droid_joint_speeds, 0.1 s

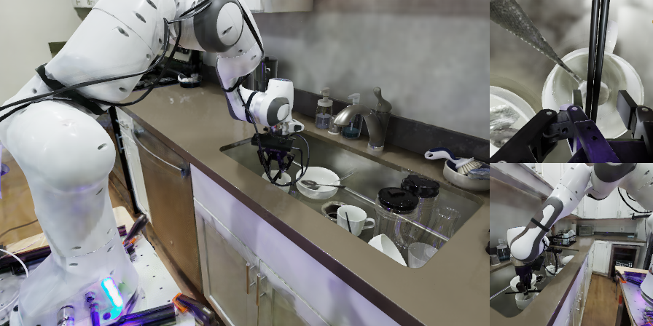R joints 10 47 6 -97 -7 142 -9, 637 176 -90, -3 1 -100, -48 88 2, 40. Camera -17 -506 467, 53 70 -48, 79 -61 -1

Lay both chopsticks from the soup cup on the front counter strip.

[-0.01, 0.05, 0.00, -0.01, 0.00, 0.10, -0.01, 0.54]
